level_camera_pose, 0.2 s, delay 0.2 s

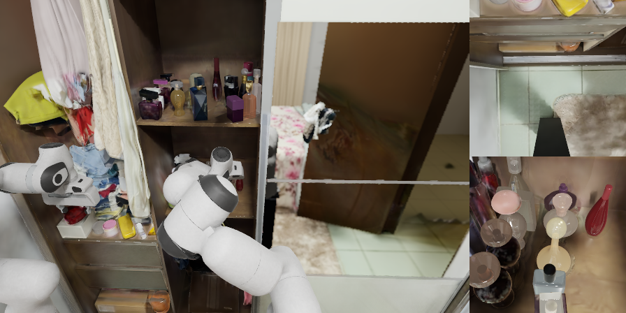R -61 725 1024, -4 81 58, 100 0 8, 50. L -615 704 788, 0 100 -2, 100 0 -5, 78. Camera 1005, 0 51 86, 100 0 0
R485681506496581558600500508050 L346676447500600498600500495078

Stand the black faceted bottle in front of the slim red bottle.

R484652493499571570600500502050
